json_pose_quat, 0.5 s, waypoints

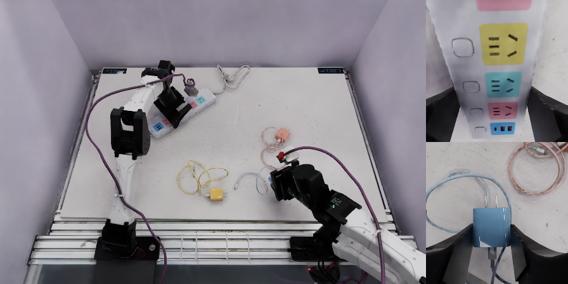R 194 -175 94, 71 39 -59, 48 -88 0, 43. L 501 211 20, 12 -20 -97, -79 -61 3, 80. Camera -179 11 962, 52 3 -86, 1 -100 -3
{"right": {"position": [0.194, -0.175, 0.094], "rotation": [0.112, -0.864, -0.218, -0.440], "gripper": 0.043}, "left": {"position": [0.501, 0.211, 0.020], "rotation": [0.063, 0.893, -0.436, 0.098], "gripper": 0.080}}

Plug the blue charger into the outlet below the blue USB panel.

{"right": {"position": [0.195, -0.175, 0.102], "rotation": [0.110, -0.862, -0.214, -0.446], "gripper": 0.000}, "left": {"position": [0.503, 0.210, 0.024], "rotation": [0.061, 0.891, -0.438, 0.103], "gripper": 0.062}}
